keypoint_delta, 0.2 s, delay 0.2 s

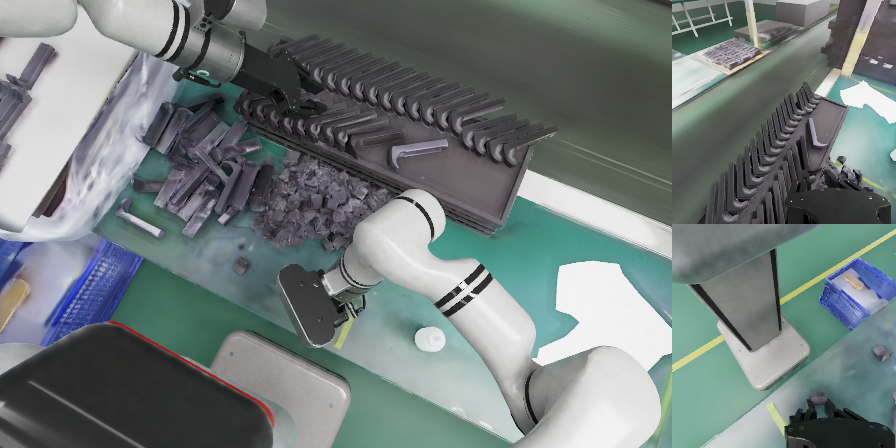R -30 709 56, -30 94 -17, -48 0 88, 19. L -31 516 320, 66 74 10, 15 0 -99, 27. Camera 763, 0 96 26, 100 0 0

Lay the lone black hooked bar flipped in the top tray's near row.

R524451513476500537506500507 L500500500500500496499500505
